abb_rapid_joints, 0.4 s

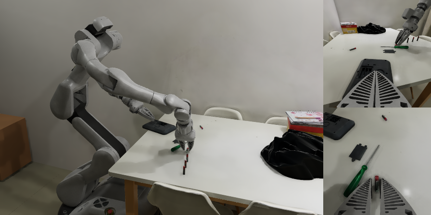R joints 22 -40 -95 -61 31 -1 64, 554 -111 21, -6 52 -85, 99 12 0, 23. L joints 128 4 6 -139 8 -4 -5, 265 130 56, 87 -21 -44, -24 -97 0, 0. Camera 967 -1675 838, -32 89 -34, 94 34 0
T_ROB_R: MoveAbsJ [21.9,-40.2,-95.3,-61.1,30.6,-0.9,63.9], vmax, fine, tool0;
T_ROB_R: g_MoveTo 22.9;
T_ROB_L: MoveAbsJ [128.4,3.5,5.6,-138.5,8.0,-3.7,-5.1], vmax, fine, tool0;
T_ROB_L: g_MoveTo 0.0;

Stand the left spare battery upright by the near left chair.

T_ROB_R: MoveAbsJ [30.3,-36.2,-100.9,-76.0,23.8,-25.4,61.0], vmax, fine, tool0;
T_ROB_R: g_MoveTo 24.3;
